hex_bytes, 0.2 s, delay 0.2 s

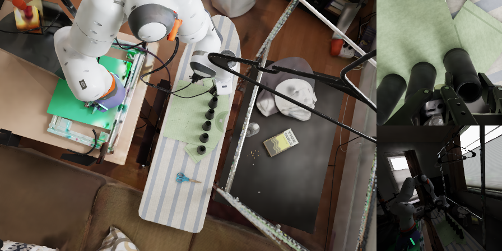R 146 1199 379, 1 100 0, 64 -1 77, 33. Camera 1425, 0 99 16, 100 0 0

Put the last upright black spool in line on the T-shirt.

7FD8047FF800800800FF7
